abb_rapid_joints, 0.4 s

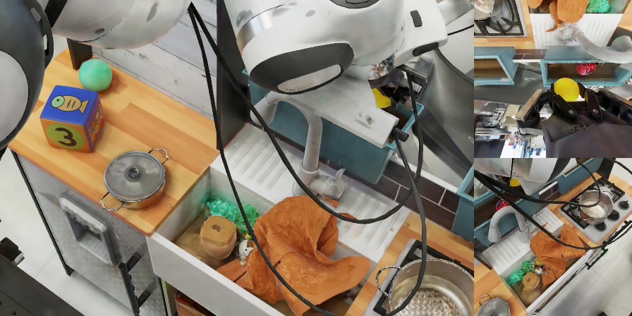R joints -2 57 -14 -77 39 156 -42, 814 -173 221, 45 2 -89, -4 100 0, 60. Camera 179 -400 941, 47 35 -81, 60 -80 0
MoveAbsJ [-1.9,56.5,-13.6,-77.0,38.7,155.9,-41.5], vmax, fine, tool0;
g_MoveTo 60.2;

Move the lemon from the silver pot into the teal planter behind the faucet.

MoveAbsJ [-1.9,56.8,-13.8,-76.7,38.8,155.7,-41.5], vmax, fine, tool0;
g_MoveTo 19.9;
